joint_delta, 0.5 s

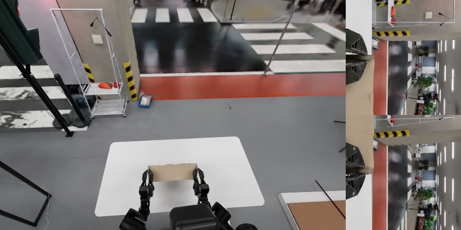R joints 12 -27 31 -129 -17 14 -41, 464 -113 203, 99 2 -13, 2 -100 -1, 9. L joints 25 28 -10 -133 21 12 26, 461 217 202, 99 0 -13, 0 -100 0, 9. Camera -47 67 1281, 69 -2 -72, -2 -100 0

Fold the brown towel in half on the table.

R296600423619323785512491 L233450508612646833519491
